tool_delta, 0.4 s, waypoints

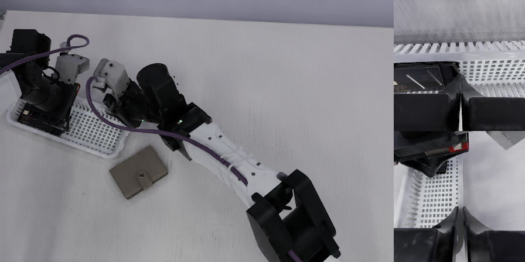R -190 701 343, -87 36 32, 35 1 94, 8. L -296 733 320, 11 98 19, 94 -4 -35, 0. Camera 752, 0 92 38, 100 0 0

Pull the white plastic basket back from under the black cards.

R500500500501501501492 L497471506502498501500
